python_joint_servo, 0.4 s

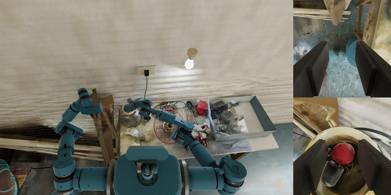R joints 161 -114 21 52 47 -60 -148, 585 160 201, 38 54 -75, 67 -72 -17, 35. L joints -140 -68 129 -111 -60 130 -68, 470 394 248, 0 0 -100, 11 -99 -1, 29. Camera -155 -5 1405, 56 1 -83, 0 -100 -1
right.servo_j([2.816, -1.988, 0.363, 0.904, 0.822, -1.047, -2.582])
right.gripper.move(0.035)
left.servo_j([-2.451, -1.195, 2.250, -1.945, -1.047, 2.270, -1.189])
left.gripper.move(0.029)

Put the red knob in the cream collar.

right.servo_j([2.827, -1.929, 0.397, 1.057, 0.809, -1.156, -2.507])
right.gripper.move(0.043)
left.servo_j([-2.452, -1.199, 2.253, -1.946, -1.043, 2.268, -1.191])
